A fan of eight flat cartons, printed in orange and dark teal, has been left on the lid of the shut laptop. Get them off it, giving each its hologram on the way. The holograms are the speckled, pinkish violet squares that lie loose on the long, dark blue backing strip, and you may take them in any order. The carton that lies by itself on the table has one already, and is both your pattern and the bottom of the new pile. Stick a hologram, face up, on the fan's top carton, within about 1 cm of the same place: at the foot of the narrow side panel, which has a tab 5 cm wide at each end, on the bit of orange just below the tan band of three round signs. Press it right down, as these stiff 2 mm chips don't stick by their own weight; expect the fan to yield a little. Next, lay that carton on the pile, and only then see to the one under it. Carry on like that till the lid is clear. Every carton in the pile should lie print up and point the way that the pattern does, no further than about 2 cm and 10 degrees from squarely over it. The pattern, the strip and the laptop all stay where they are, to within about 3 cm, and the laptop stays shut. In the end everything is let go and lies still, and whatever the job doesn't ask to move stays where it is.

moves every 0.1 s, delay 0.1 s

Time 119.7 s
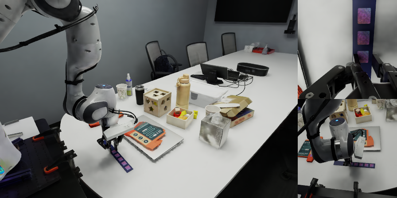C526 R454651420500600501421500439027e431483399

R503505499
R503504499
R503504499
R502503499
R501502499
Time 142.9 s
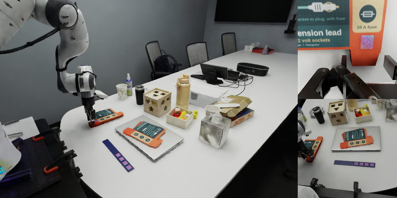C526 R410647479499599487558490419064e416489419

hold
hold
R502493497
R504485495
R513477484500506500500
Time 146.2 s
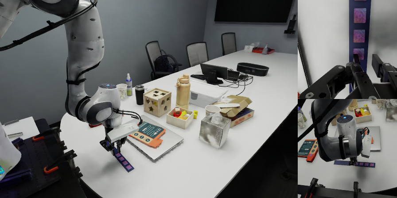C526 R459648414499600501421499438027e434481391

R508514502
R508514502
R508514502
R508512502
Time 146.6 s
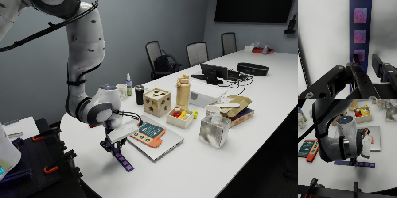C526 R459649414499600501422499438027e435482391

R508511502
R507510501
R507510501
R507509501
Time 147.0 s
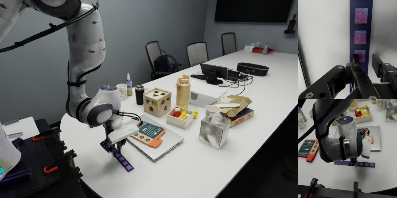C526 R460650414499600501422499438027e435483392

R506509502
R504507502
R503504501
hold
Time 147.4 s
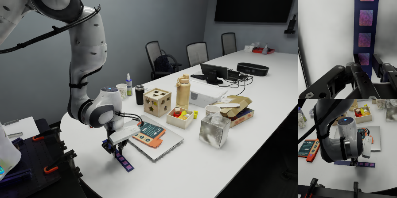C526 R461652414499600500422499437027e435484393

hold
hold
hold
hold
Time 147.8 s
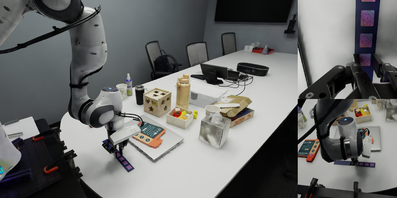C526 R462652414500600500422500438027e435485393

hold
R499500499500500501472
R498501499500500501472
R498501499500500501476
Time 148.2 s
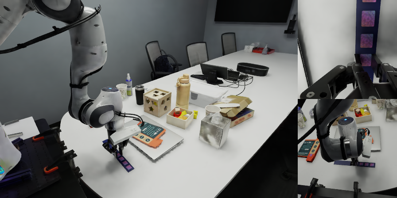C526 R462652415500600500422500438021e435485393

R497502499500500501482
R497499499500500501482
R497497499500500501482
R498489500
R498481502
R502468512500498501490
R505456522500495500490
R512449541500491500490
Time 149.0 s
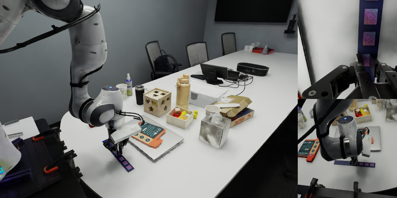C526 R462650417500600501422500437018e435483393

R517447556500487499490
R522458569500485498490
R526469575499484498490
R524486564499487499490
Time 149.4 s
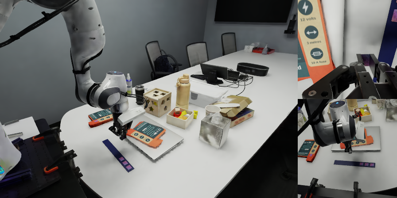C526 R467638434501600503431503428018e431477392

R521499553498491499490
R516510535498495500490
R511517523
R508516513
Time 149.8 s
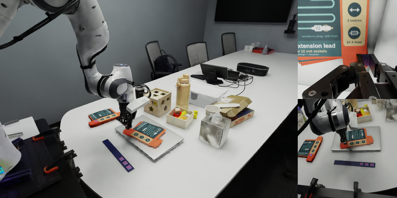C526 R472637450502600503438504422018e431480395

R506512507
R505507503
R505502502
R504500501
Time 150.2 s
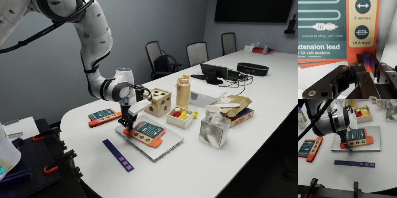C526 R473642453501600503438503422018e433485397

R504499501
R504499500
R504499500
R504500500
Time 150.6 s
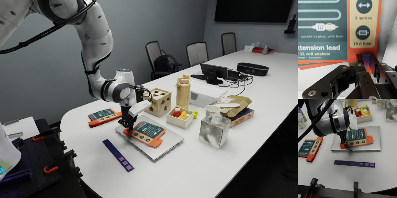C526 R473643453501600503438503422018e433486398

R504500500
R504500500
R504500500
R505498500
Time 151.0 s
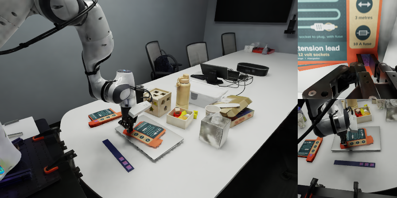C526 R472644453500600503438502422018e434487398

R505497500
R505496500
R505496500
R505496500
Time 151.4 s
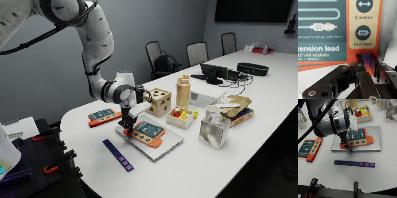C526 R473645453500600503438502422018e434487398

R504496500
R503496499
R501497498
R500497497
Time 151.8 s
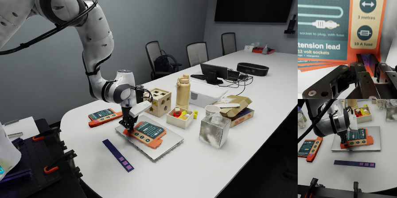C526 R474644453501600502438503421018e433487399

R500497497
R500497498
R500497498
R500498499
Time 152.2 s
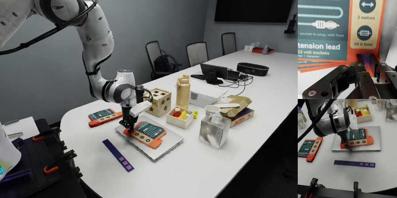C526 R474644453501600502438502421018e433487399

R499498499
hold
hold
R498500499
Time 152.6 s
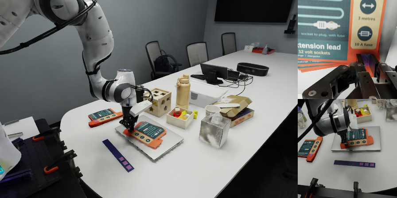C526 R474644453502600501439502421018e433487399

R498500499
R498500499
R498500499
hold
hold
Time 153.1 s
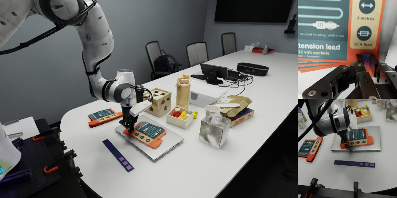C526 R474644453501600501438502421018e433487399

hold
hold
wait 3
R500501500501500500514
R500503500501500500510
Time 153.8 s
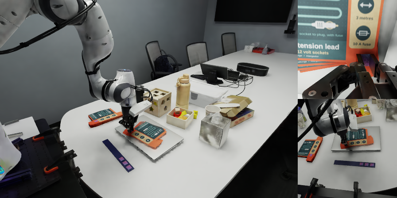C526 R474644453501600501438502421018e433486399

R501502500501500500510
R501501501
R501498502
R501494502
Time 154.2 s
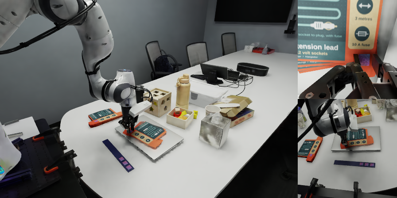C526 R474644452501600501438502421028e433486399

R502490502500501499500
R502487502500502498500
R502487502499503498500
R501488502499503498500
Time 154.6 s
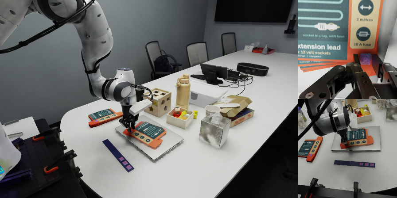C526 R475641453502600502437503422028e432485398

R501491501498503499476
R500495500498503499476
R500499499498502499480
R500502498498501499490
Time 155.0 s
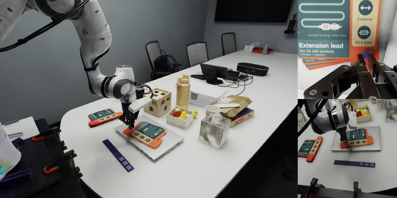C526 R475639453504600501435503424009e431483398

R500504499
R500506500
R500508500
R500510500
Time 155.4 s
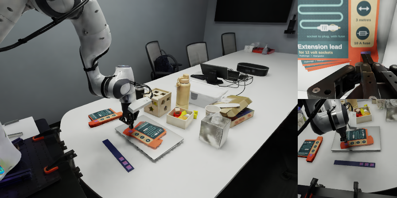C526 R475639453504600500435503424004e431483399

R501511501
R501513502
R502514504
R503515505
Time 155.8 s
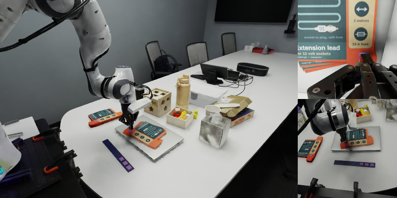C526 R474640452504600500434502425004e431483399

R504516506
R505516507
R507516508
R508517509
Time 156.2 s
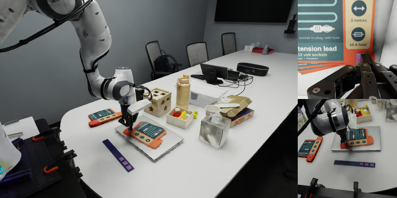C526 R473642451503600499434501425004e431484400

R506516507
R503516505
R503514505
R502513505
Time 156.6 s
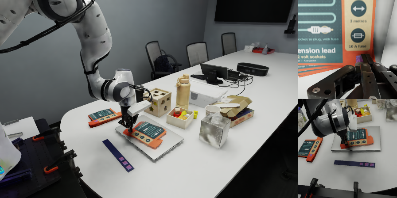C526 R473643451503600498434501425004e431485400

R501513505
R502511505
R502511505
R502510505
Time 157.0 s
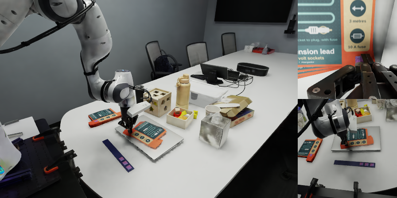C526 R473644451503600498434501425004e431486401

R502509505
R502509505
R502509505
R502509505
R501508504
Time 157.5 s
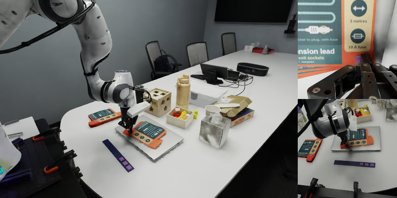C526 R473645451504600499434502424003e431486401

R501508504
R501508504
R501508504
R501499503
R501489501
R500483501
R500478501
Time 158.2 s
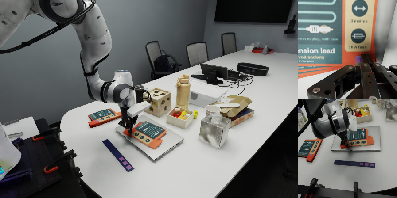C526 R474644451505600499435502424003e431486401

R495481507502500502540
R490486513504501504540
R487496515504501506540
R487504515504501507540
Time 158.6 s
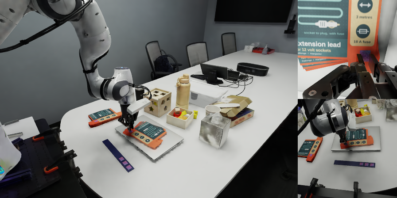C526 R473641454505600502435504424021e431484400

R489509511503501506540
R492513510502501505536
R496513508502501504526
R499512509502501503517
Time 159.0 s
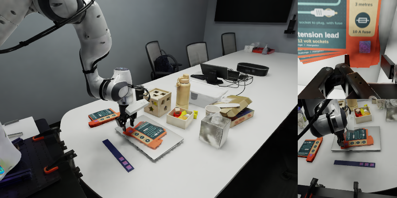C526 R470643456501600504434504425060e432486399

R501510509502501503507
R502508509
R502506509
R502505508
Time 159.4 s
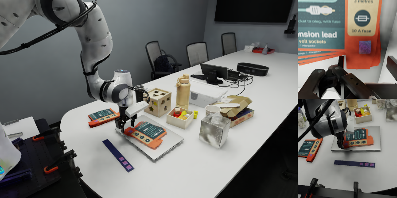C526 R469645457500600504434503425072e433488400

R502504508
R502504508
R502503508
R502502507
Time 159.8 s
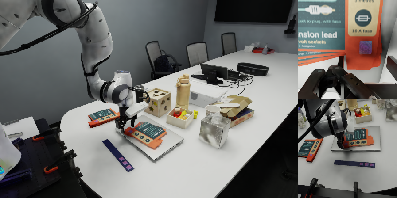C526 R469646457500600504434503425072e433488400

R502502507
R502502507
R502502506
R501502504
R501501501
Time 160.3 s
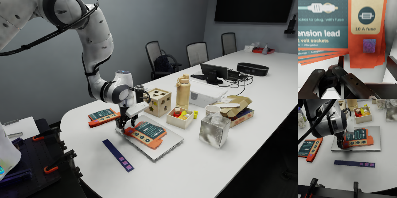C526 R469646458499600505433503426072e434489400

hold
hold
hold
hold
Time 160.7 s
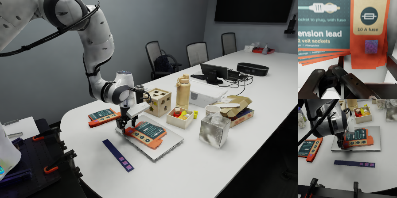C526 R470647459498600506433503426072e434490400

hold
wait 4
R499499499499500500468
R499499499499500500468
R499499499499500500471
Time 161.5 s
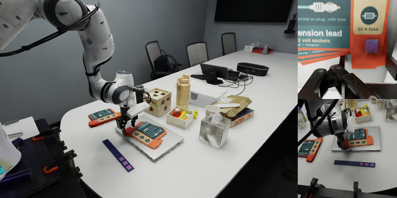C526 R470646459498600506433503426064e434490400

R499499499499500500482
R500500499500500500491
R500500499499500500491
R500500499500500500491
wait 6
R500499500
hold
R500497500
R500495500
R500495500
R500495500
R500496500
R500496500
R499496499
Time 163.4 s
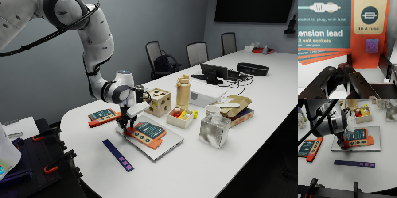C526 R470646459498600505433503425049e434489400

R499497499
R498498499
R498499499
R498500499
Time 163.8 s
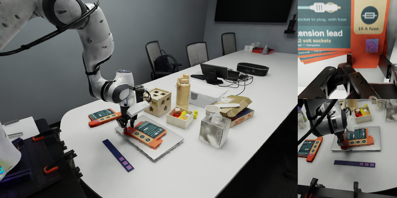C526 R470645459499600506433503425049e434489399

hold
hold
hold
hold
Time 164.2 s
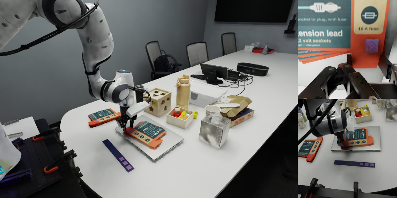C526 R470645459498600506433503425049e434488399

hold
R498492501
R497484503
R485473508499497500490
R475466511499495500490
R456465510498483501490
R443467507497472501490
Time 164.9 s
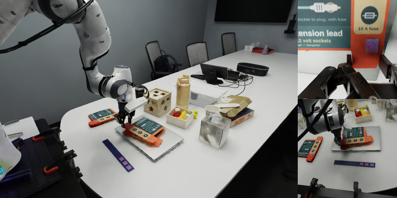C526 R465639462497600506436503423049e431484398

R435473504496462501490
R433479502496457501490
R435486504496454500490
R438492507496453500490
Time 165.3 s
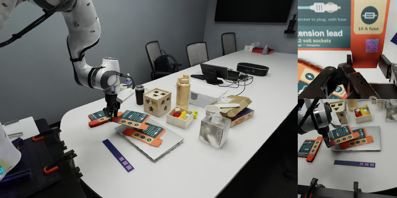C526 R445631465492600502467499406049e426476398

R444499511496453499490
R449504516496453498490
R458510519497453498490
R464515522497453498490
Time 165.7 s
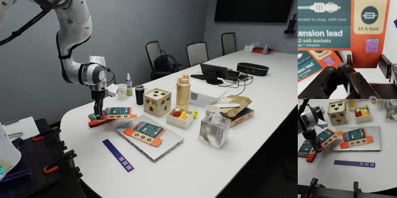C526 R426630467492599493514495401049e422474401

R470524526497458498490
R475531530498464498490
R480535531499476499490
R484536529500486499490
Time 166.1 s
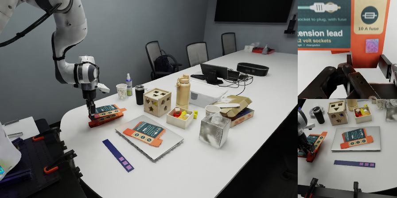C526 R414633472496599488552491415049e419477407

R492534524500493499490
R498532520501496498490
R503528516501498497490
R505524514501498497490
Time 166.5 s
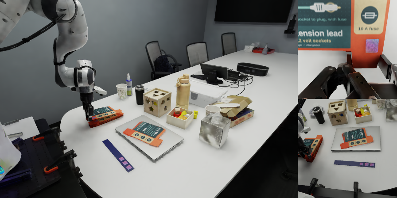C526 R408639476496599486559491420049e418483412

R505521513501499497490
R505518512502499497490
R505516511502500497490
R506515510502500497490
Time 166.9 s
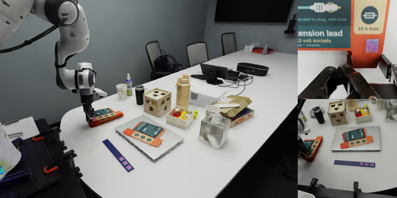C526 R408642476496599486560491420049e419486414

R505514511502500497490
R505513511502500497490
R505512511502500497490
R505512510502500497490
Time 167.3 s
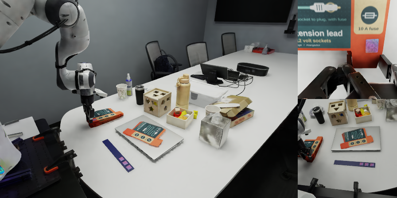C526 R408643477496599486560491420049e419487415

R505512510502500497490
R503511509
R501508507
R500505505
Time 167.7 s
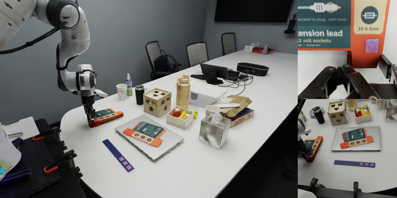C526 R410645478499599486560490421049e418488416

R500501503
hold
hold
R500499498
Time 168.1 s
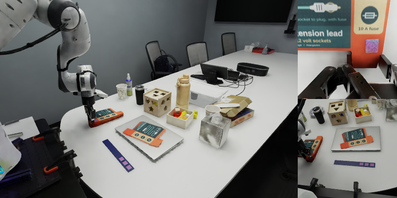C526 R410646479499599487559491420049e418490417

R500499498
R500499498
R499498498
R499498498
R499498498
R499498498
R499498498
R499498498
R499498498
R500498498
R500498498
R500498499
R500498499
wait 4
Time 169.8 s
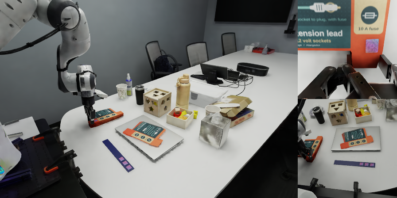C526 R410646479499599488559491420049e418489417

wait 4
R500500500500500500515
R500501500500500500515
R500501500500500500515
R500501500500500500506
